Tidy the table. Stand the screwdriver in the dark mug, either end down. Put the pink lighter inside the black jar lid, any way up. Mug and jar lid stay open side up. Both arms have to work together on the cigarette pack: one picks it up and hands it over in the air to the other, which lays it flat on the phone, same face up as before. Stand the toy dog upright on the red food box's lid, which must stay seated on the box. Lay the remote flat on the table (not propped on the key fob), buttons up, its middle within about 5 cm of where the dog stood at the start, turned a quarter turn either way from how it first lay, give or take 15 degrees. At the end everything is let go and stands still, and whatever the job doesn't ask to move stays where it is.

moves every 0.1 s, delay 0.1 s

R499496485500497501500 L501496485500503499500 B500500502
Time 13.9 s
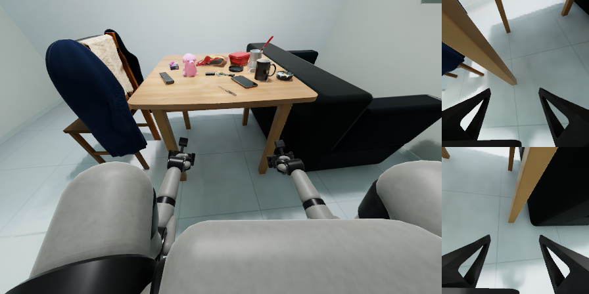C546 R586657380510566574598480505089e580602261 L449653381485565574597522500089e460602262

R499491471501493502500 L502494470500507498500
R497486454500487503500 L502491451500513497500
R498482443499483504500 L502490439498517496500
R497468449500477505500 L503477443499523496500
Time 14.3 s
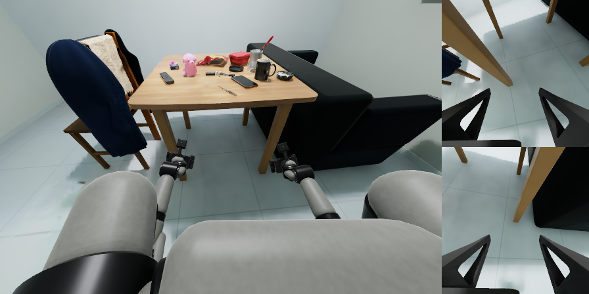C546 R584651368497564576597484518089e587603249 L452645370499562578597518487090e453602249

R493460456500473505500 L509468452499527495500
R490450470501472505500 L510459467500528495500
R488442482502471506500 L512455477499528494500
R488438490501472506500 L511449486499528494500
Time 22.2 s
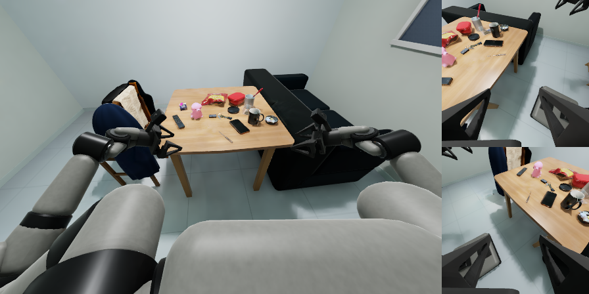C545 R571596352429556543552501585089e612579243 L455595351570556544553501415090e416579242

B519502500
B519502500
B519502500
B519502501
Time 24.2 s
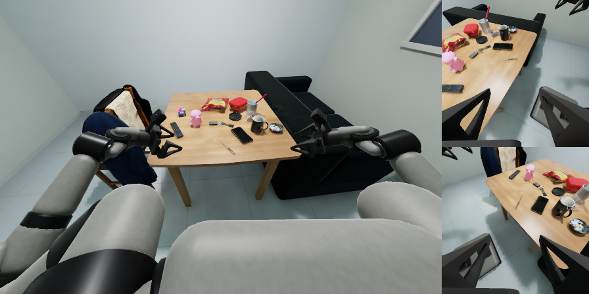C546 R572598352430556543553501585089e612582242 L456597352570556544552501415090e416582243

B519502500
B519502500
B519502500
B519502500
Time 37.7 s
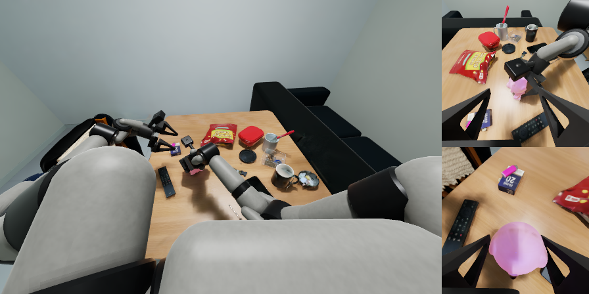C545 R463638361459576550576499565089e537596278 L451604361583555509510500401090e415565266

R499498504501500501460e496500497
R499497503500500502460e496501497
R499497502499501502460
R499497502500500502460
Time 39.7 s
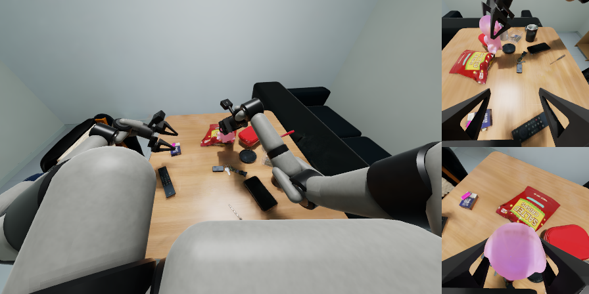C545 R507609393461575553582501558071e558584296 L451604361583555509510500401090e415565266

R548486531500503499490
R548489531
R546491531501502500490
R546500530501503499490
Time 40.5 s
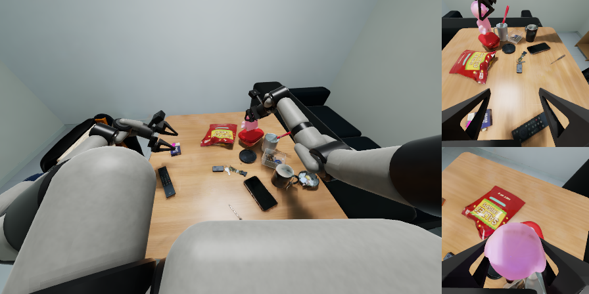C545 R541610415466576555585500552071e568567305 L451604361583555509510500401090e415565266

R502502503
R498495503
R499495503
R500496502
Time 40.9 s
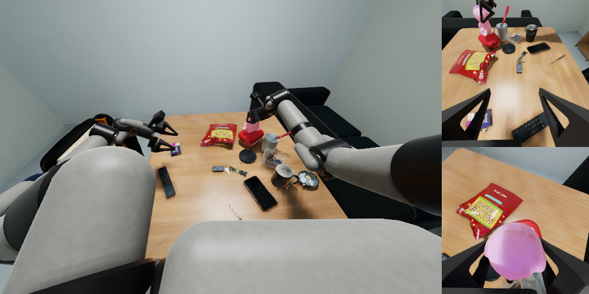C545 R543612416466576555586501552071e568567305 L451604361583555509510500401090e415565266

R500497502
R500498501
R500498501
hold
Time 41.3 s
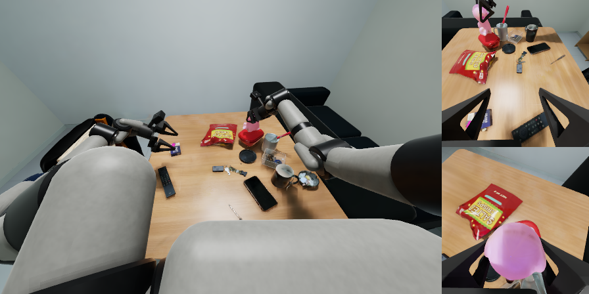C545 R543612416466576555585500552071e567567305 L451604361583555509510500401090e415565266

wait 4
R500510499
R501521498
R502524498
R503525496
R502516498 Le497490500
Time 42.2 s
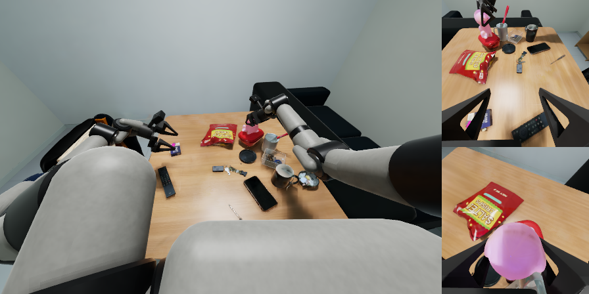C545 R542618416465576555585500553071e567568305 L451604361583555509510500401090e415565266

R501510500 Le496489501
R501505500501501500520 L499498500
R502503499500501500520 L499497501
R502501500500501499518
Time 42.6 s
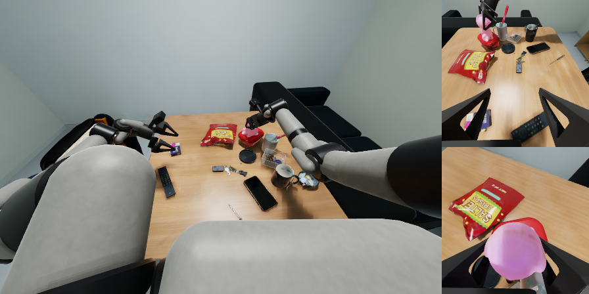C545 R542621416465576555585500553079e566569305 L451605361583556508510500401090e415563266

hold
hold
R502501499
hold
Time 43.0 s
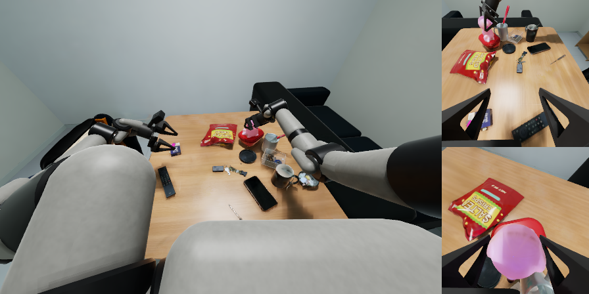C545 R542621416466576556585500552089e566569304 L451604361583556509511500401090e414563267

R505489493 L499501497500505503500
R507476488 L496500495500510507500
R513467481499498500500 L491501492500517511495
R515465476498497500500 L491503490501521512495
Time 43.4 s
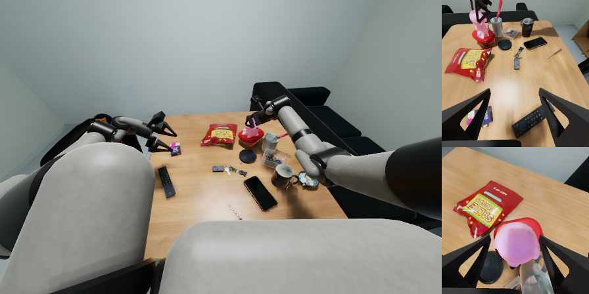C545 R544614414466575556585499552089e571571302 L448605359579562501501500400088e415561269

R513481471497487498500 L489509488502523513494e507485519
R509501468494477496500 L488512487503523513500e506474521
R511514463493474495500 L485513487504523514495
R515511462495475494500 L483511489506523514500
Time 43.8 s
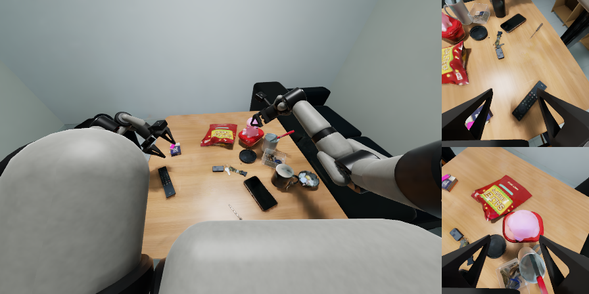C545 R547609402457579544572500570089e584569297 L443611353563575479469500405080e417555275

R513510461497474494500 L484515488508523513500
R511513458496474494500 L485518487508524513500
R513515457496474494500 L486524485508524512500e505496506
R513517456496474494500 L487527484508523511500
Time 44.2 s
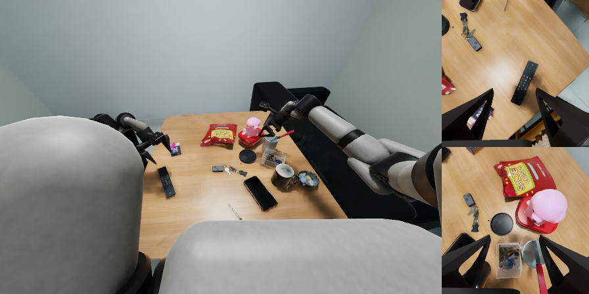C545 R551613387451584523541499591089e598563290 L436618347538588471439501421078e419550280

R513519456497474493500 L490525487509521509495
R513519457497474492500 L492525488509520507495
R511516463498476493500 L495523489507515505500e499500497
R510512470499479494500 L494520490505511504500e498497497
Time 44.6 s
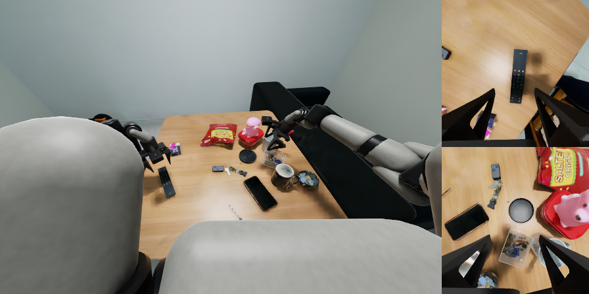C545 R556619371453588503505499600089e606559284 L433629342519595474418501443073e420551280

R506509477499483495500 L496508497503506503500
R504507483499486496500 L498499502
R501504490499492498500 L500498502
R502502495499497499500 L500498501
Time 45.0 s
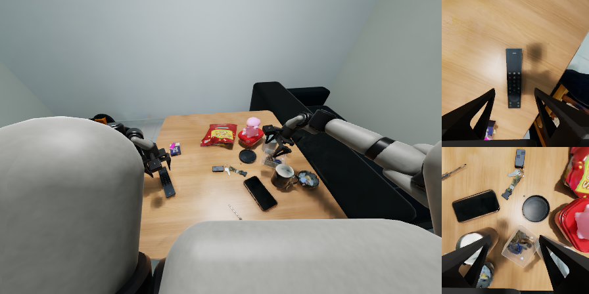C545 R557622364458591494483499599089e608557282 L432633340514596476414500450073e419551279

R502502496 L500498501
R502502496
R502502496
R502502497
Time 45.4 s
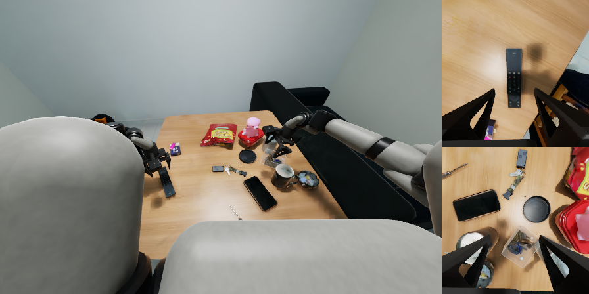C545 R557622364459591494482499598089e608557282 L432633340514596476414500450073e419551279

R501501498
hold
hold
hold
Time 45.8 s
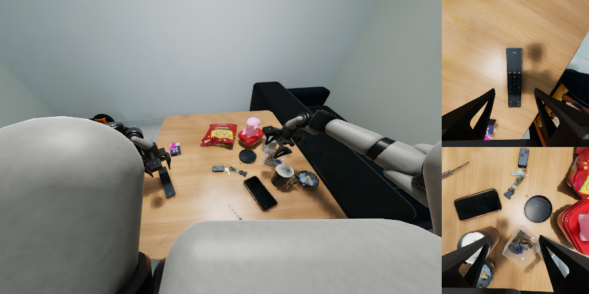C545 R557622363459591493482499598089e608557282 L432633340514596476414500449073e419551279

hold
L502514497
L504528493
L505536488
L510536487499500499500
L508526493
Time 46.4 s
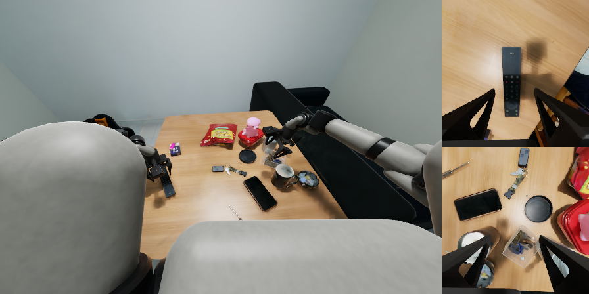C545 R558622363459591493482500598089e608557282 L432642337513596477414499449073e420555278

L505520495
L505515497
L504511498
L503507497499500499460
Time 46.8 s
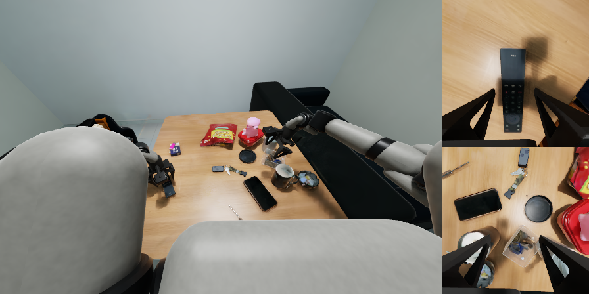C545 R558622363459591493482500598089e608557282 L433649336513597478415500448073e421560277

L503503498499500500460
L502501499500500500460
L502501499500500500460
L502501499499500499460
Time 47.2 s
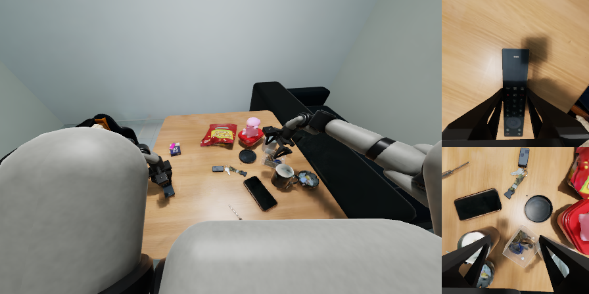C545 R558622363459591493482500598089e608557282 L434650336514596478415500448043e421561277

L502501498499500499460
L500491498
L501481499
L502483502500493501490
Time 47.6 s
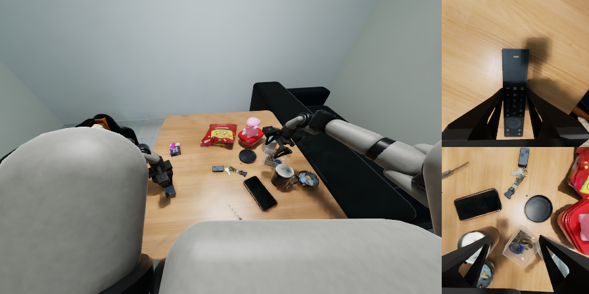C545 R558622363459591493482500598089e608557282 L435649336516596477415501448043e420560277

L502487509501485502490
L510494510500478501490
L515497512499474500490
L519496515500473500490
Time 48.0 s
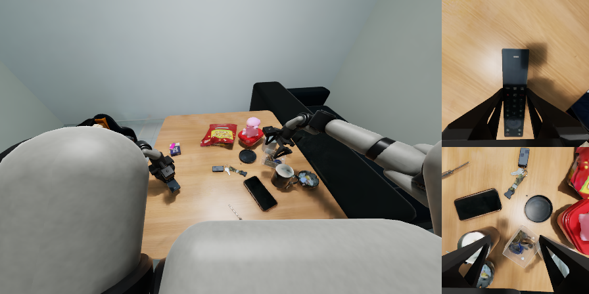C545 R558622363459591493482500598089e608557282 L438645340519596482430500428043e418556274

L521496516500473500490
L523496517500473499490
L523496518500472499490
L524495520500473500490
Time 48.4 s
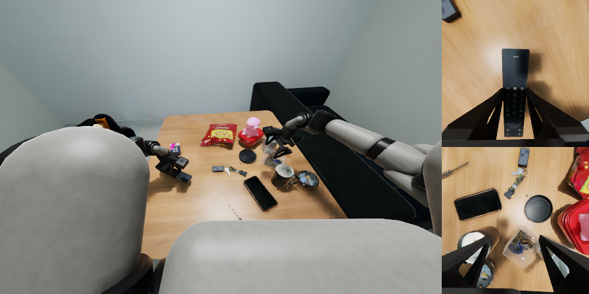C545 R558622363459591493482500598089e608557282 L447644347525596490465500406043e417555273

L526495521501473500490
L529494522501473499490
L531495520501474498490
L529495520501474498490
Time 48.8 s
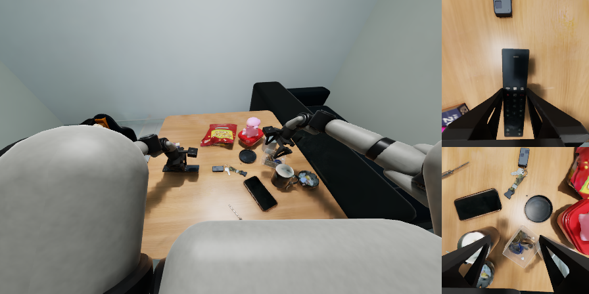C545 R558622363459591493482500598089e608557282 L455643355526597501506500400043e419557275

L528495520501473499490
L526495518501475499490
L523493517501477498490
L517495512501482498490
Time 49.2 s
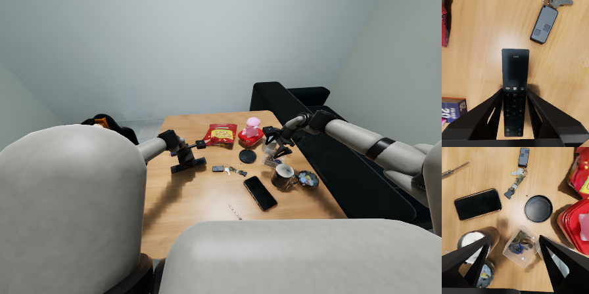C545 R558622363459591493482500598089e608557282 L463643361523597511542501409043e424563279

L513497508501486499490
L509499503500493499490
L506498502
L502497502
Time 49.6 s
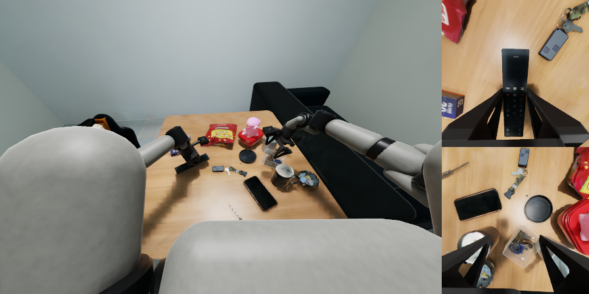C545 R558622363459591493482500598089e608557282 L466643363521597515557501418043e428568281

L502498502
L502498502
L502498502
L501498501
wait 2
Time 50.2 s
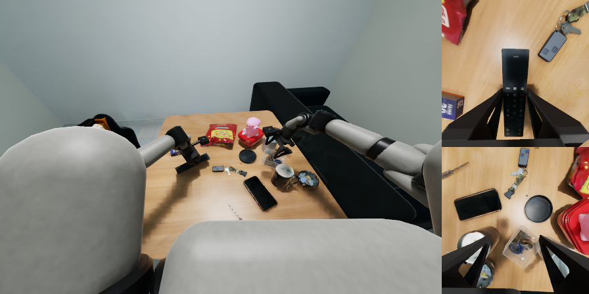C545 R558622363459591493482500598089e608557282 L467642364521596515557500418043e428568282

hold
L500508501
L500518500
L500519499
L500517498
L500512500
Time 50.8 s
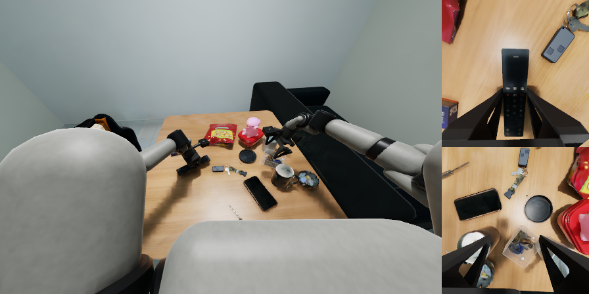C545 R558622363459591493482500598089e608557282 L467648364522596515557500418043e429570282

L500509500
L500505499500500500524
L499502499500500500524
L499501499500500501522
